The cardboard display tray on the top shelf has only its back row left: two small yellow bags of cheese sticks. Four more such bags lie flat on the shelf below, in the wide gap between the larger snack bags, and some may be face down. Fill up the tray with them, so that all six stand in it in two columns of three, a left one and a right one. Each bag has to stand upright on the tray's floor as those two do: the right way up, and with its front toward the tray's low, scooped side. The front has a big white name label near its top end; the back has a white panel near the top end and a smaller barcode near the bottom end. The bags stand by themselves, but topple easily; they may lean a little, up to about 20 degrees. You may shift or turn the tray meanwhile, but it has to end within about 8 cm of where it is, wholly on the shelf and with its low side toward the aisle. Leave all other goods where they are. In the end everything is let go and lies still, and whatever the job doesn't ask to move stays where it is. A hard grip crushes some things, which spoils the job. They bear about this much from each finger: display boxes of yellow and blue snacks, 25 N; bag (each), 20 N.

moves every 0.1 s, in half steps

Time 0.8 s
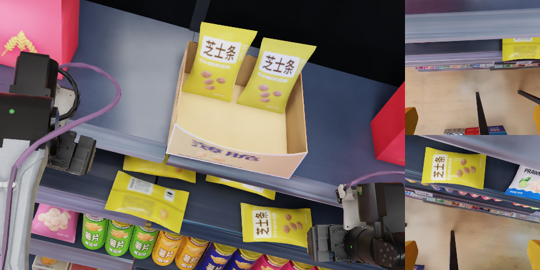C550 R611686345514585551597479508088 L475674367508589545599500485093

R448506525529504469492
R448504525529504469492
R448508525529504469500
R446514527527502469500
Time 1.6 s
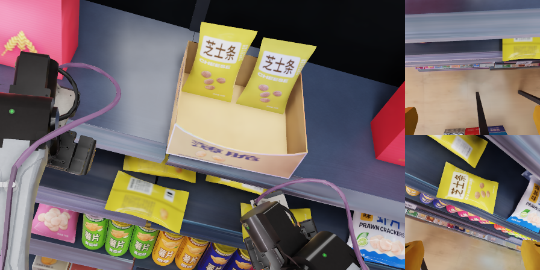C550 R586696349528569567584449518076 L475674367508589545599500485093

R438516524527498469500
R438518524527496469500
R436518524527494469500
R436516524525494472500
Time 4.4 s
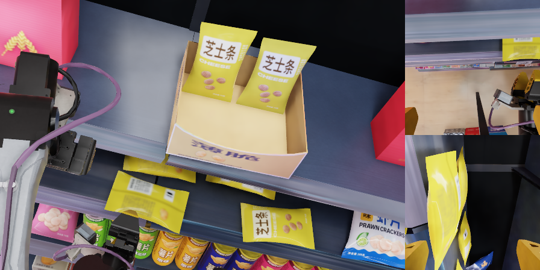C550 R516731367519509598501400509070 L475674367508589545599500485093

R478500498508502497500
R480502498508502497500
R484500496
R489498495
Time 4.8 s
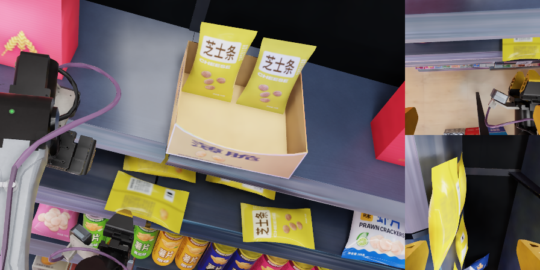C550 R514732368518506598497400507070 L475674367508589545599500485093

R491496495504504504500
R493496495502504504500
R493498495502504504500
R493500495
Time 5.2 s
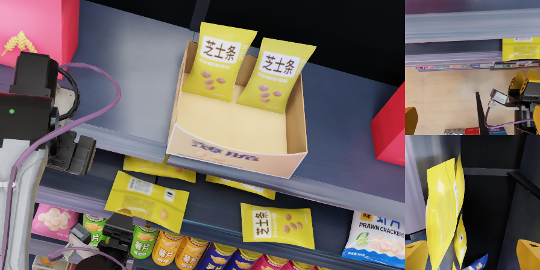C550 R513731368519505598498400506070 L475674367508589545599500485093

R495502494
R500506496
R502508498
R502504500
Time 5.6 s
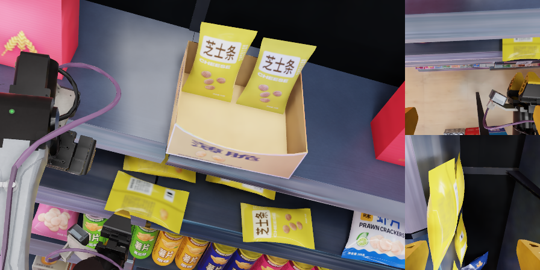C550 R513732367520505598498400505070 L475674367508589545599500485093

hold
hold
hold
R499524512
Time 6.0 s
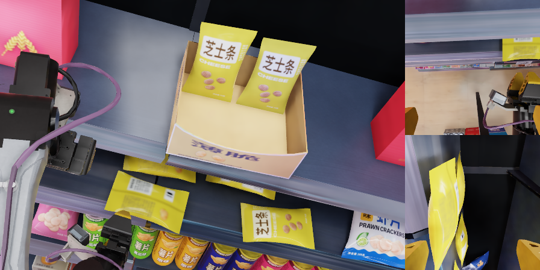C550 R513732367520505598499400505070 L475674367508589545599500485093

R500550524
R503574532
R506582538500500500500
R513552555
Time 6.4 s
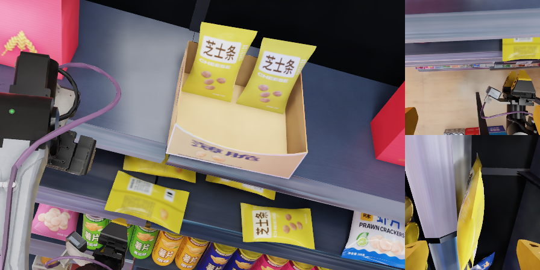C550 R512745369521505598498400506070 L475674367508589545599500485093

R514520569
R515494575
R511484575
R508486564500496500495
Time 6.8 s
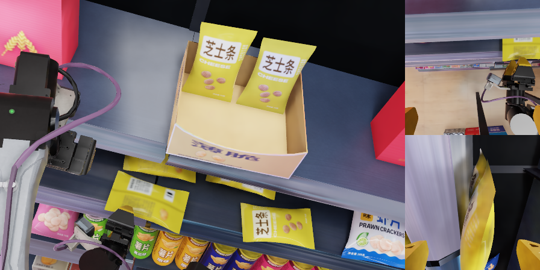C550 R515745379523505597501400505069 L475674367508589545599500485093

R505490554500494496495
R501496534498494496495
R500502522497494494495
R499504514497494494495
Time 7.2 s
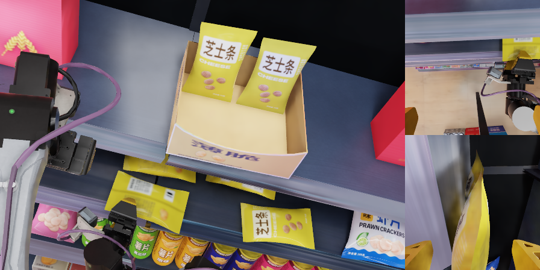C550 R516744383523505597502400504062 L475674367508589545599500485093

R499504514497494494495
R501504514497494494495
R501504514497494494495
R503504512497496494495
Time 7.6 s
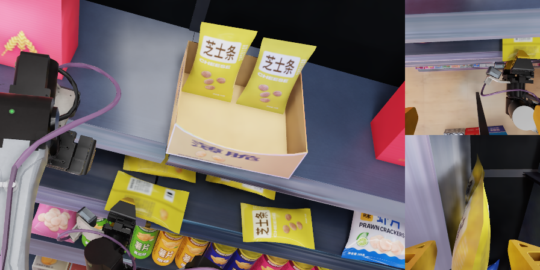C550 R515744384521505598501400505055 L475674367508589545599500485093

R505504508
R502504504
hold
hold
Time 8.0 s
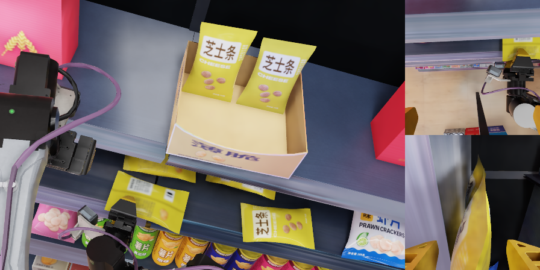C550 R515744385520505598500400505053 L475674367508589545599500485093

R502504498
R505494506500502500495
R505486514500502500495
R505486514500500500495
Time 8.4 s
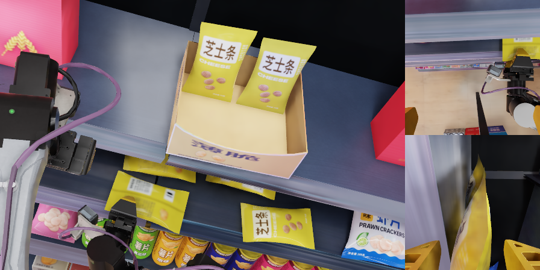C550 R516744385520505598499400505048 L475674367508589545599500485093

R505486512500500500495
R503486510500502500495
R505486510500502500495
R503486508500502500495
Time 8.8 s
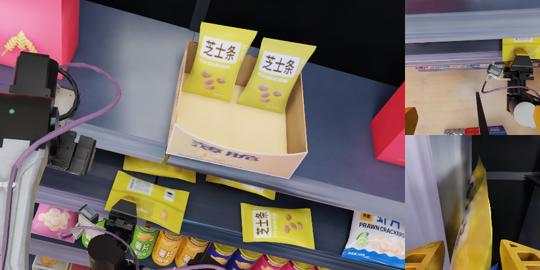C550 R516744386520505598499400506041 L475674367508589545599500485093

R503484508500502502495
R503484506500502502495
R503484506502502502495
R501482506502502504495
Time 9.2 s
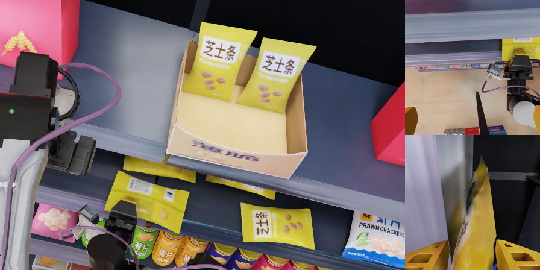C550 R516744386520506598497400507034 L475674367508589545599500485093

R501482506
R500482504
R498484502
R498484502
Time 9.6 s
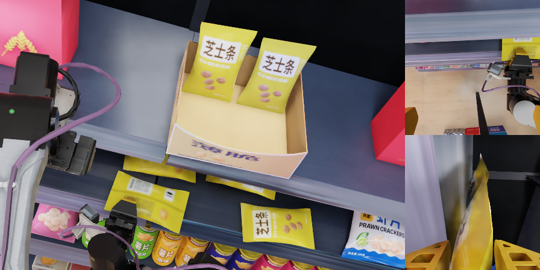C550 R516744386520506598498400506032 L475674367508589545599500485093

R500484502
R498486502502500504495
R498488500502500502495
R496490496502500502495
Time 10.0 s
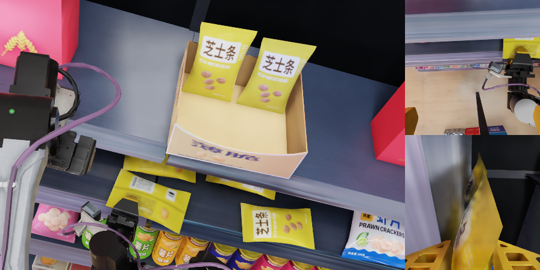C550 R517744387521506598498400506028 L475674367508589545599500485093

R493490495502498502495
R493490495502498502495
R493492495500498502495
R493494495500498502495
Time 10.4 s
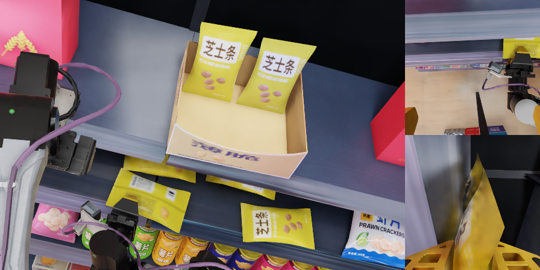C550 R517742387521505598499400506024 L475674367508589545599500485093

R495498494500498502495
R498502496500500500495
R500506496500500500507
R499486492498498502500
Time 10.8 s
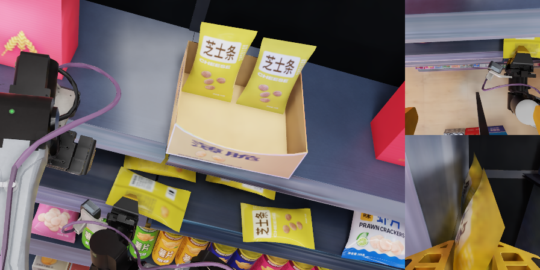C550 R517742387521505598499400506023 L475674367508589545599500485093

R497466486498496504500
R496432474495494509500
R493410465493490513500
R502414440490484521500
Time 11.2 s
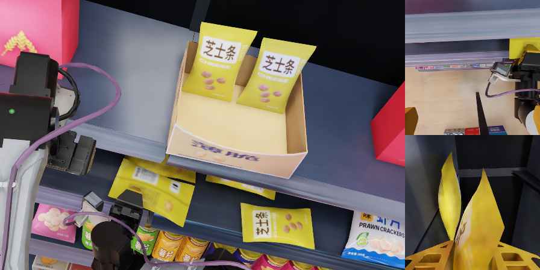C550 R517727385519506598506400505023 L475674367508589545599500485093

R514432418484478526500
R528474411480476526500
R532502415480476526500
R531522425480480522500
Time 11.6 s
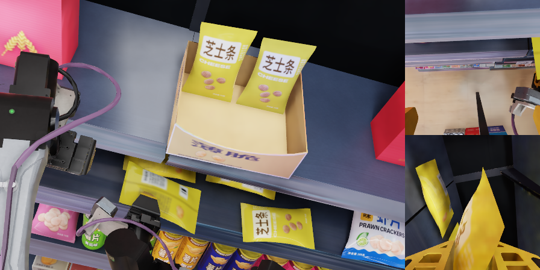C550 R522714372507513599522403511023 L475674367508589545599500485093

R533524427480480522500
R533514427480478526500
R530506433482480526500
R532496437483478530500
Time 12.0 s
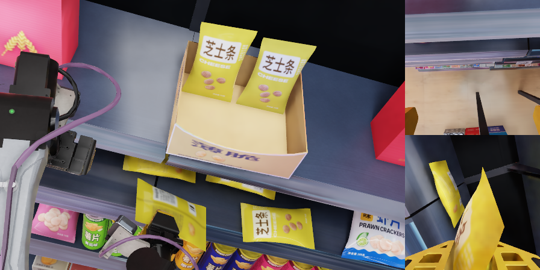C550 R529711362495520598534408520023 L475674367508589545599500485093

R537494440481476532500
R528510453482480522500
R529504461482480524500
R531502463481476528500
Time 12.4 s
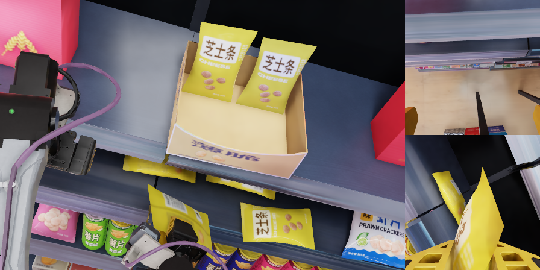C550 R534705355481523596547417529023 L475674367508589545599500485093

R547500465477472530500
R548486473477472536500
R547482488475472536500
R543490490475470534500
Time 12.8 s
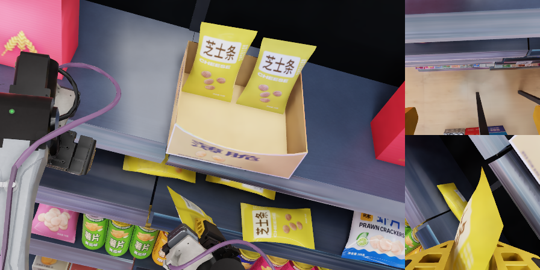C550 R544696351465522591560431540023 L475674367508589545599500485093

R539498488473466533500
R537500488471464533500
R533498487471462535500
R531496485471460535500
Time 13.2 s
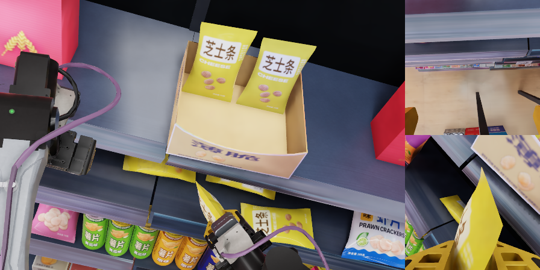C550 R554688352450519585568448552023 L475674367508589545599500485093

R527498483471458535500
R524496482469458537500
R522494480469456537500
R522490478469454539500
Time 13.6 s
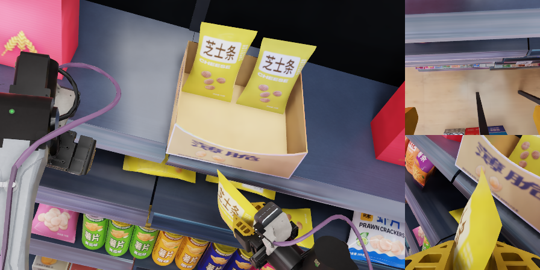C550 R563681353436513576569467564023 L475674367508589545599500485093

R522486478470454541500
R522478478472454543500
R522468476472452545500
R524454478476452546500
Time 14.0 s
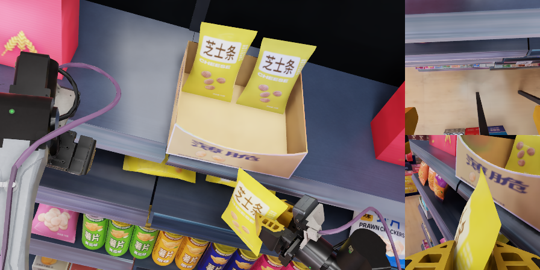C550 R572677352425507565565490576023 L475674367508589545599500485093

R506460479485462534500
R490474483492470521500
R481488488495478511500
R486494497499484506500
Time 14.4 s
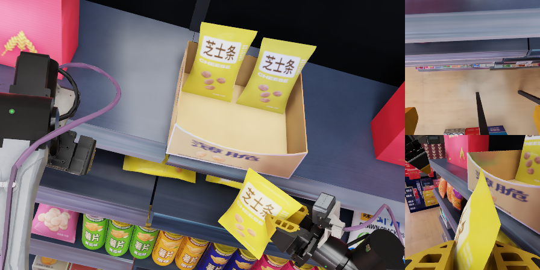C550 R573673349418500557557500582023 L475674367508589545599500485093

R490498503498490504500
R493500507498492502500
R495502507
R496498504
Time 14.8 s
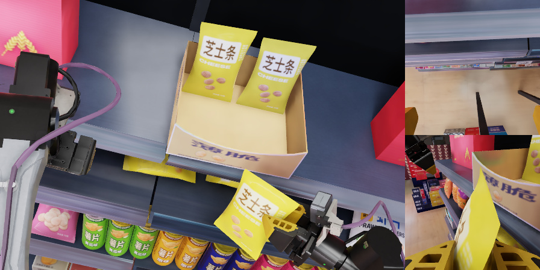C550 R572674349415500553553502585023 L475674367508589545599500485093

R498494502
R500494502
hold
hold
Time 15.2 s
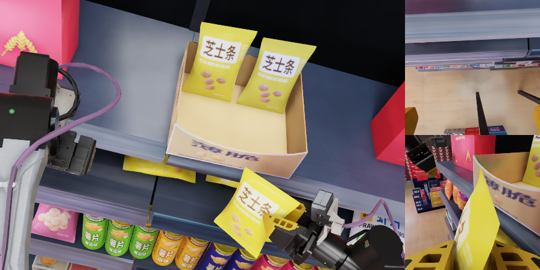C550 R572672350415499553553501585023 L475674367508589545599500485093

R500504502
R500504502
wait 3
R502478504500498500500
R503454508500496500500
R505414512500490500500
R507394513496486500500
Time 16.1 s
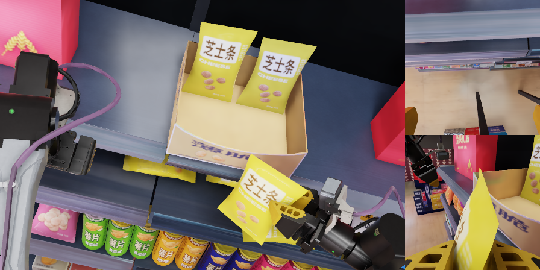C550 R572661352414496550551497586023 L475674367508589545599500485093

R507390515492484501500
R505398512486482501500
R505408512480480502500
R505408514478480502500
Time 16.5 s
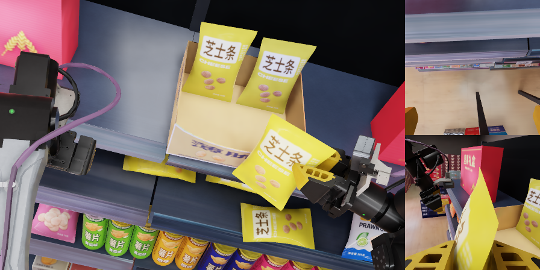C550 R573637355410493543543492590023 L475674367508589545599500485093

R507416528478478502500
R510422543478478502500
R512460563476480500500
R513492577474484500500
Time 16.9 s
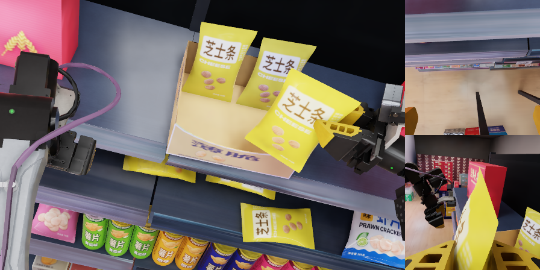C550 R574620363406492533534491594023 L475674367508589545599500485093

R513514573474486500500
R515520579476488500500
R516518581480490500500
R515516577484490499500
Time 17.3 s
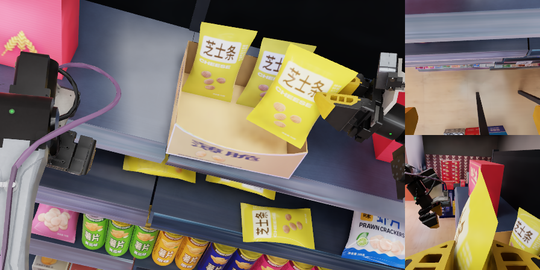C550 R575619376404494528528494596023 L475674367508589545599500485093

R515530579482490500500
R518542581482488500500
R517544571480490500500
R516562565482490500500
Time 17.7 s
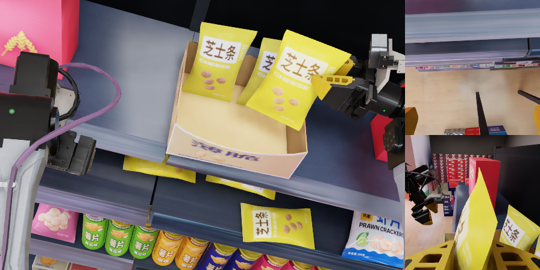C550 R577623388403495522522496597023 L475674367508589545599500485093

R513574555484488498500
R512568543488490497500
R514572541492490497500
R513572537492492497500
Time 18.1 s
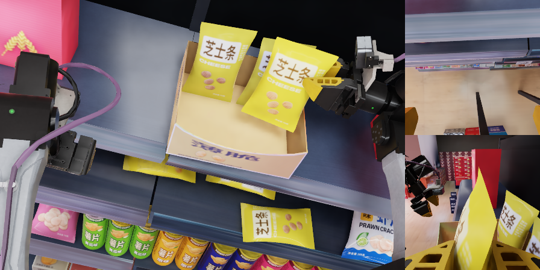C550 R578631394401497517517500599023 L475674367508589545599500485093

R515570535494492497500
R513556527494494499500
R514554519492496499500
R513552511490498499500
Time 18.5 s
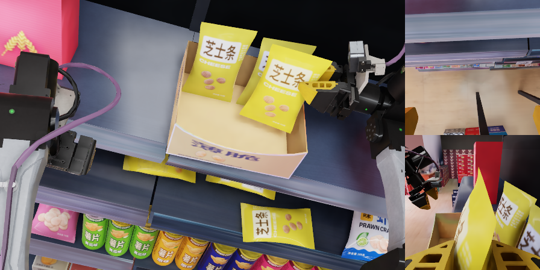C550 R578636397401498514514497599023 L475674367508589545599500485093

R513556511490500499500
R513560511486500499500
R513556509486502501500
R513546507486502501500
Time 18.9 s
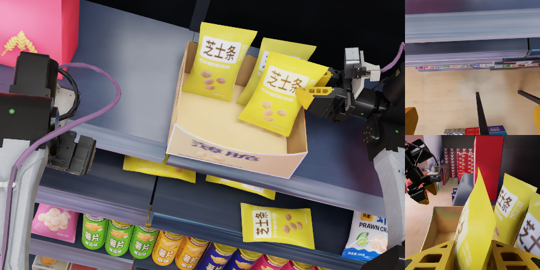C550 R579642398401499513513498599023 L475674367508589545599500485093

R511542505488502501500
R510526497494500501500
R508520495494500501500
R507516493492500501500
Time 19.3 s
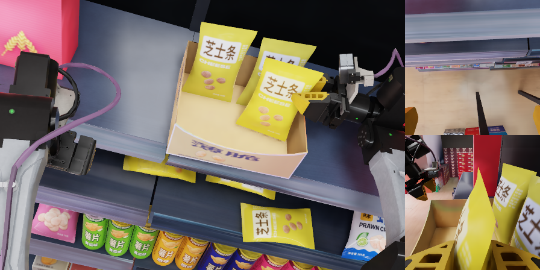C550 R579646399401499513513499599023 L475674367508589545599500485093

R507514493492500501500
R509510491492502501514
R507508491492502501508
R507506491490502501521
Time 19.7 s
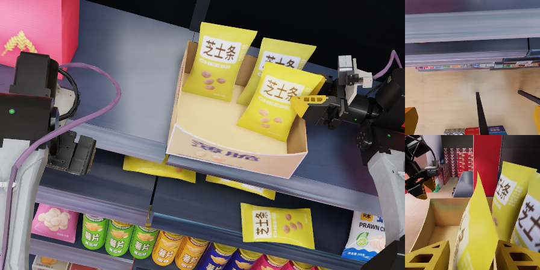C550 R579647400401499513513499599036 L475674367508589545599500485093

R507504491492502501516
R507502491492502501509
R505498491
R501496494
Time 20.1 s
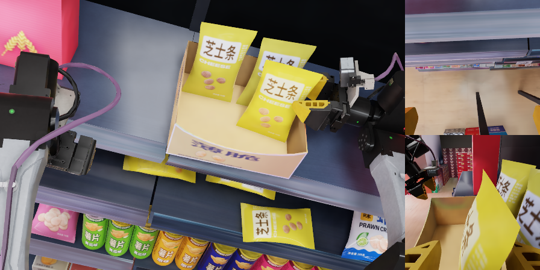C550 R580647399401499514514500599048 L475674367508589545599500485093

hold
R500506500
R500506502
R500506502
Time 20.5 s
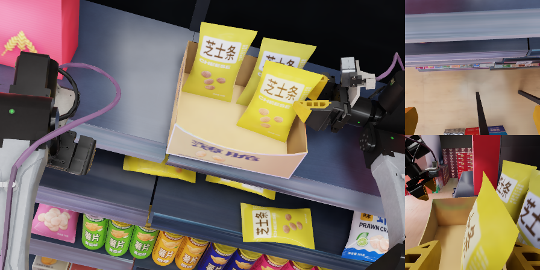C550 R580647398401499514514502599048 L475674367508589545599500485093

R500504502
hold
hold
hold
R508500499 L520508498503496494500
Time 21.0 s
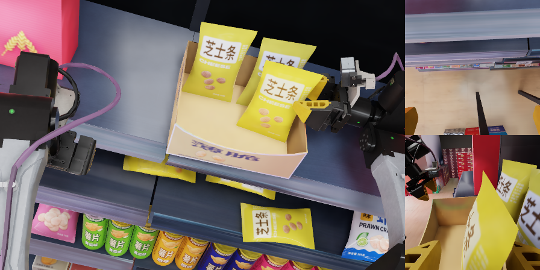C550 R580647398401499514514502599048 L475674367508589545599499485093

R516500499500504500500 L542516494507492485500
R534496497500510500500 L566524492510484479494
R546492494502516500500 L578518493517480472494
R545484492504516500500 L572510497521476472500
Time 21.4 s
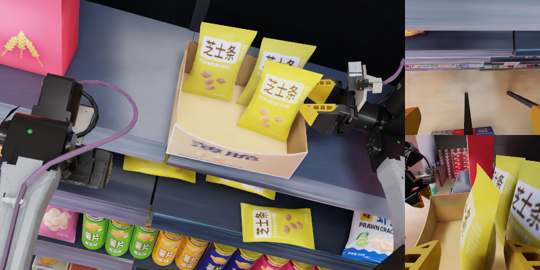C550 R586648398402499519519505598048 L486681364514588546599490487088

R548478479506522499500 L571510503523472470500
R548476473508530499500 L573510507523468468500
R548478471508532497500 L569510510523470470500
R538474458512534497507 L565506512523468468493
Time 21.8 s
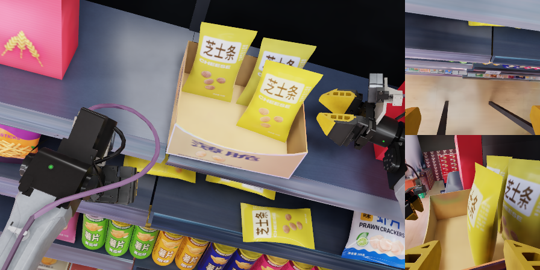C550 R593647393404499529529508595048 L497686361521583551598480493088

R529480443514534497507 L566504514525466468493
R522490432512532497500 L568504514523466468500
R524484430514532495505 L568504514525466466500
R526480431516534495505 L566502518525464464500
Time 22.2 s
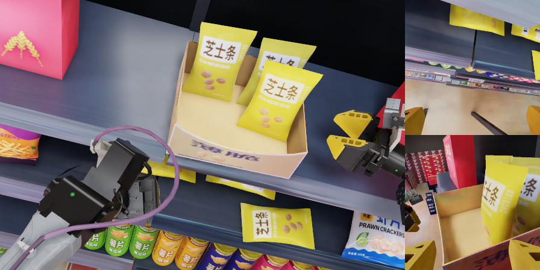C550 R597646379410500545544508589058 L511692359526577559594467502081

R526486433514534495500 L566500516525464464500
R526490433510534495506 L566496518527464463493
R528492435510534495506 L568496518527464461493
R528496437506534497500 L566498516527464461500
